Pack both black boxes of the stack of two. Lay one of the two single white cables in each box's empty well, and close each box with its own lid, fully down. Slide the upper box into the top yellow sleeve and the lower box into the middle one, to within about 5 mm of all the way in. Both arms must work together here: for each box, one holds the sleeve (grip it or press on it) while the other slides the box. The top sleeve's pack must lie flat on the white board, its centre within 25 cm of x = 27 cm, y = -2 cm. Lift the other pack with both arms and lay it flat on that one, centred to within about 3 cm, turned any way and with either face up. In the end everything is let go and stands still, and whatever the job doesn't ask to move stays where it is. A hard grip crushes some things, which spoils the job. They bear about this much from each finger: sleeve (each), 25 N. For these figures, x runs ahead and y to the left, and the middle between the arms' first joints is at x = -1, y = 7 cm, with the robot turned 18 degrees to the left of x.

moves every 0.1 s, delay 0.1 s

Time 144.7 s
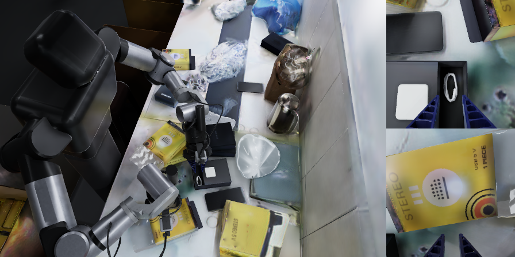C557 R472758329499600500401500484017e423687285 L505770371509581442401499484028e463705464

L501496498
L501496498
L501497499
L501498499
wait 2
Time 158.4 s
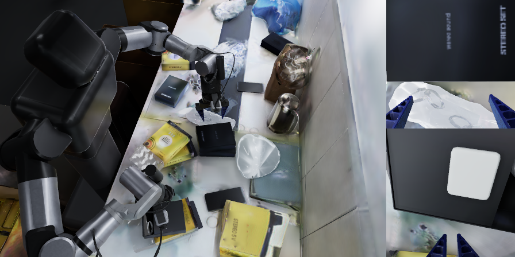C557 R470760339514598513405517473013e416683280 L523763436511591460401505485088e458688492

R522498521503496495495
R526497527504495494500
R517498516502498497500
R517499516503498497500
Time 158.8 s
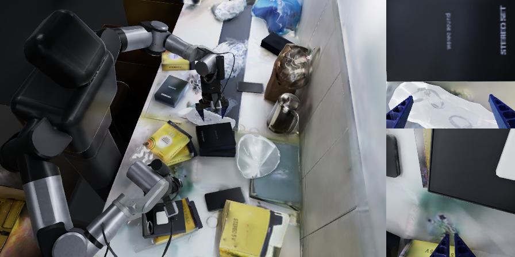C557 R479759348520596518408525469008e422687284 L523763436511591460401505485088e458688492

R522500521504497495500
R526499527504496494500e512515517
R516499516502498497500e508511512
R517500515503498497500
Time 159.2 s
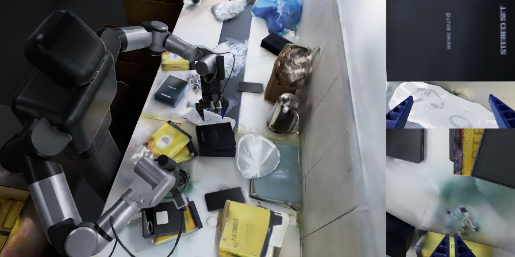C557 R487759356524594524411532466008e427691289 L523763436511591460401505485088e458688492

R523501521503497495500
R527500527504496494500
R516500516503497497500
R516501515502498497500
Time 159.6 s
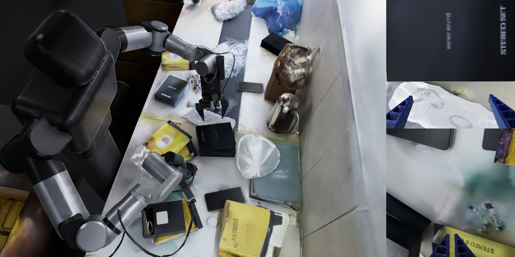C557 R495759365529591530415539464008e431694295 L523763436511591460401505485088e458688492

R522501522503497495500
R526501527504496494500
R516502514502498497500e506509514
R516502516503498497500e506509516
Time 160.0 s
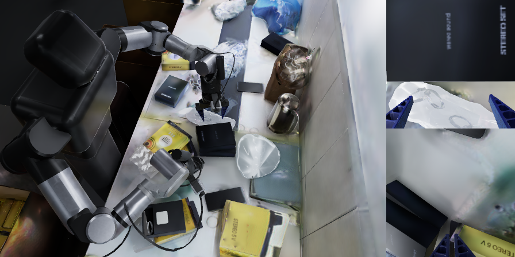C557 R504760373533588535420546462008e435697301 L523763436511591460401505485088e458688492

R522503521504497496500
R526503525504497495500
R517501516502498497500
R516502516502498497500
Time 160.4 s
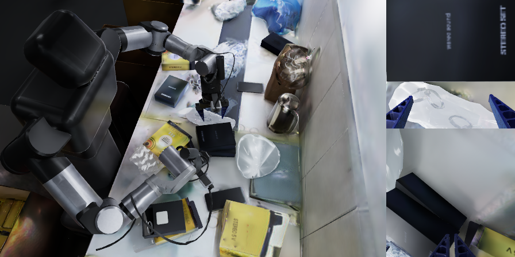C557 R511761381536584540423552462008e437699307 L523763436511591460401505485088e458688492

R522503521504497495500
R523503525504496495500
R516503514502498497500
R514501512502499498493e505503516
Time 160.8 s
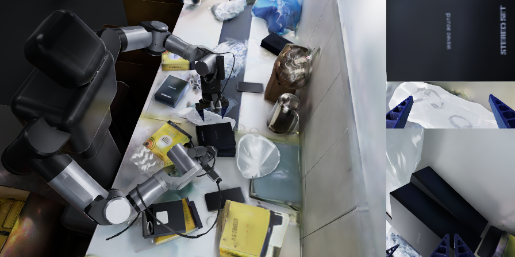C557 R519762390540579546429558461008e441700315 L523763436511591460401505485088e458688492

R514502513502498498493e505503517
R513501513502499498500
R511501508502500498500
R509500507502499498500
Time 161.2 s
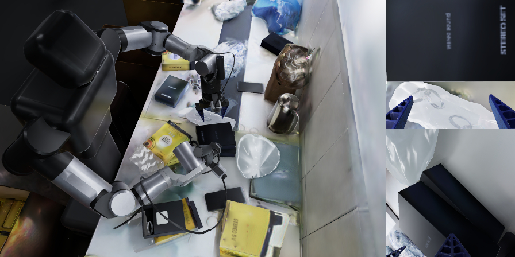C557 R524763395541577549432561461000e443701321 L523763436511591460401505485088e458688492

R507500506
R506499505501499499500
R505499505
R506499504
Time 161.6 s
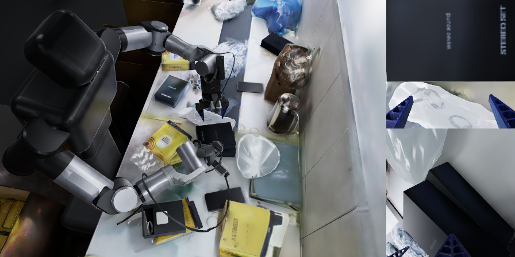C557 R526763396541576551433563460000e444700323 L523763436511591460401505485088e458688492

R506498506501500498500
R506499505
R503500502e504495500
Re503495498
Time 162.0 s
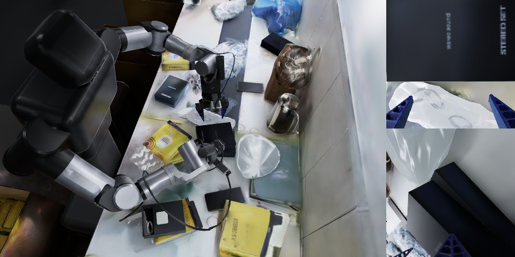C557 R528763399542574552434564461000e445700325 L523763436511591460401505485088e458688492

hold
hold
hold
R500507502 L500507498
R500514503 L500513497
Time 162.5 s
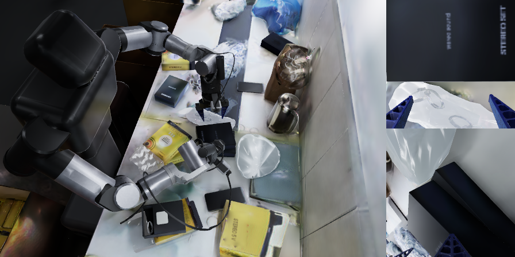C557 R528764398543574551434565461000e446699325 L523763436511591460401505484088e458688491

R499516503 L498515496500501500500
R498513501 L499511498
R498509503 L499507497
R498507505 L500505495
